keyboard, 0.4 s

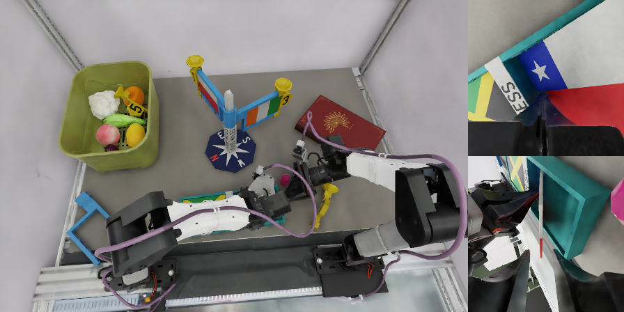R 153 731 228, -88 45 -12, 44 89 7, 30. L 16 784 203, -6 86 51, 90 27 -34, 0. Camera 816, -1 89 45, 100 1 0

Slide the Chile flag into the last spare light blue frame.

R> a14 f7 s4 k1 x1
